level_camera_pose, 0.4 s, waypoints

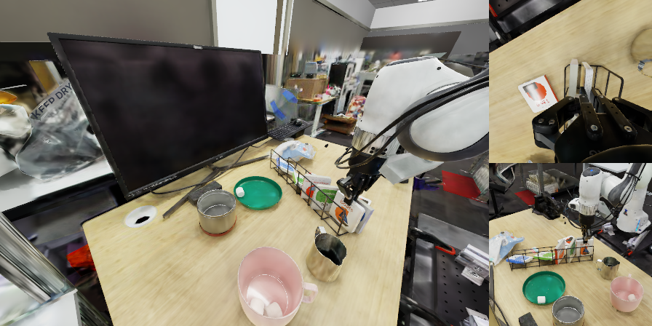R 311 338 369, 4 100 2, -93 5 -36, 12. Camera 444, 1 51 86, 100 -1 0
R578584342504600502407505464012

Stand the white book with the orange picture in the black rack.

R577585342504600502406505465000
